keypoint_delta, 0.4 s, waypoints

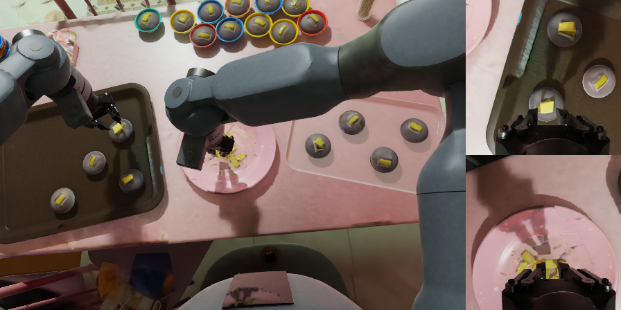R -123 836 227, 0 100 -1, -97 0 26, 19. L -387 814 304, 0 100 -1, -88 0 -48, 29. Camera 876, -10 96 26, 99 11 0

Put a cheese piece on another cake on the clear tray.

R591433539497499503506499503 L510455510505501503497501499
